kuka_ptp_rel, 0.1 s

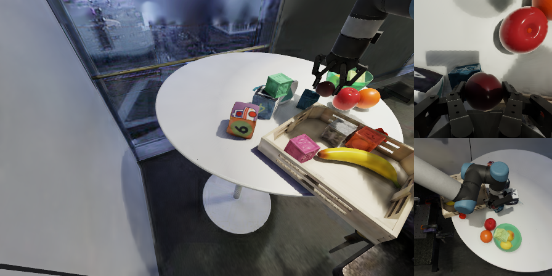R joints -197 -69 107 -128 -90 54, 577 -34 90, 0 0 -100, -94 -33 0, 51. Camera 284 534 378, 63 -28 -73, -41 -91 -1

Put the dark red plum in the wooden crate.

PTP_REL {A1 0.27, A2 -0.90, A3 0.59, A4 0.31, A5 0.00, A6 0.27}
GRIP(11.3)
